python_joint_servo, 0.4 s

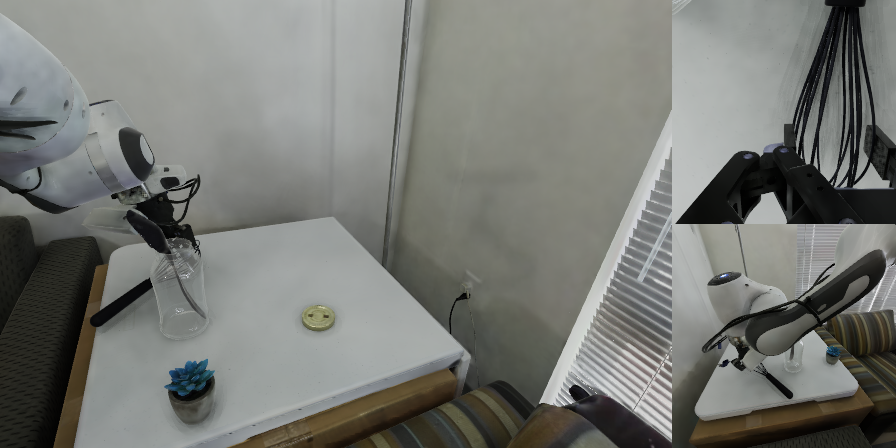R joints -2 79 46 -62 -74 124 46, 734 287 42, 24 -14 -96, -12 98 -17, 55. Camera 329 -352 486, 77 46 -44, 54 -84 5
arm.servo_j([-0.038, 1.387, 0.801, -1.079, -1.290, 2.159, 0.810])
arm.gripper.move(0.055)

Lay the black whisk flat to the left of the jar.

arm.servo_j([-0.021, 1.409, 0.799, -1.015, -1.266, 2.141, 0.799])
arm.gripper.move(0.015)
